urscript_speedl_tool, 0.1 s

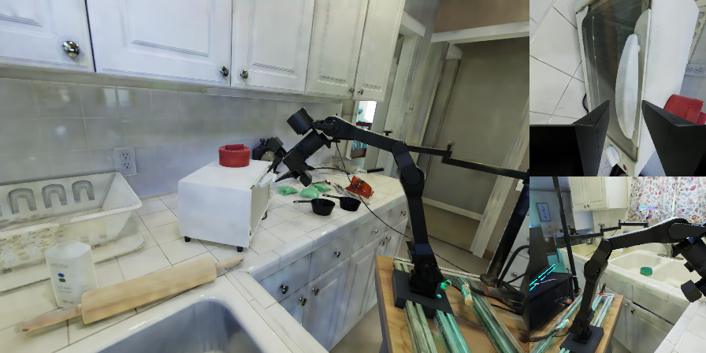R 46 238 754, -67 73 15, -71 -68 18, 37. Camera 446, 2 31 95, 100 -6 0

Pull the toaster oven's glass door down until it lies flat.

speedl(in_tool([-0.004, -0.002, 0.022, 0.00, 0.00, 0.00]), a=5)
rq_move(146)
